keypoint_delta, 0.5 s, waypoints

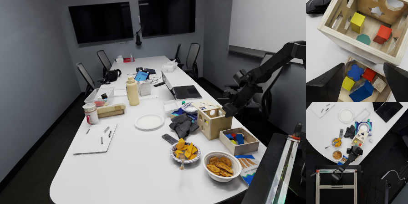R 360 436 728, -29 89 34, 77 1 63, 50. Camera 602, -4 41 91, 100 10 0

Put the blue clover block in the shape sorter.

R505529474496503486487496509
